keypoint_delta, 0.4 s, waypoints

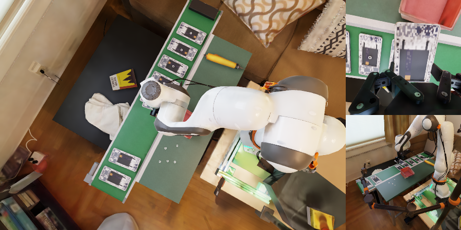R -65 1013 154, 3 100 1, -34 2 -94, 80. Camera 1407, 0 100 10, 100 0 0

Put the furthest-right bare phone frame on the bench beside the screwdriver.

R644509603480502459502498536
